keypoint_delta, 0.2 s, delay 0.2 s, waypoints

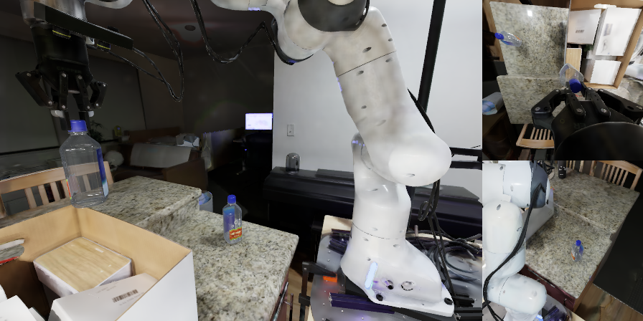R -336 17 403, -2 100 -1, -41 -2 -91, 30. Camera 478, 0 24 97, 100 2 0

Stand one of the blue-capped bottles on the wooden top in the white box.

R462502490492500477515502532
